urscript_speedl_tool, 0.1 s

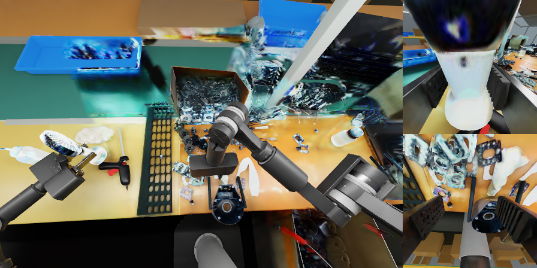R 67 617 90, 1 98 -19, 100 0 10, 67. L -357 562 160, 63 10 77, 78 -8 -62, 40. Camera 735, 5 92 39, 100 -6 0

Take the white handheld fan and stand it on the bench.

speedl(in_tool([-0.005, -0.010, -0.010, 0.00, 0.00, 0.00]), a=5) # right
rq_move(39) # right
speedl(in_tool([-0.109, -0.244, -0.129, 0.92, -0.45, 0.04]), a=5) # left
rq_move(255) # left
